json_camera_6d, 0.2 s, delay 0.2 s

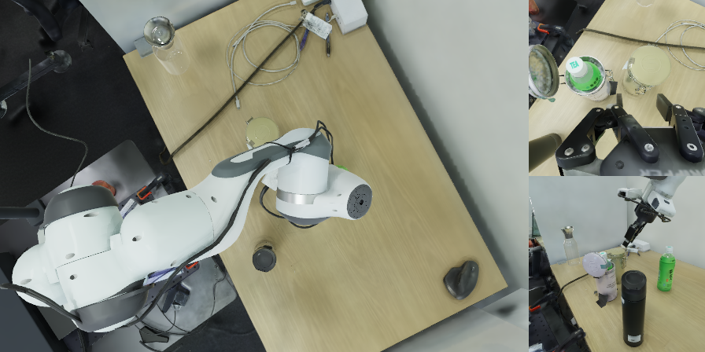R 40 -40 1133, -42 -26 87, 57 -82 3, 53. Camera 1361, 0 -8 -100
{"arm": {"position": [0.040, -0.040, 1.133], "rotation": [-0.704, -0.508, -0.496, 0.571, -0.820, 0.030], "gripper": 0.053}}

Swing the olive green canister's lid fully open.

{"arm": {"position": [0.063, -0.048, 1.142], "rotation": [-0.589, -0.620, -0.518, 0.698, -0.713, 0.059], "gripper": 0.054}}
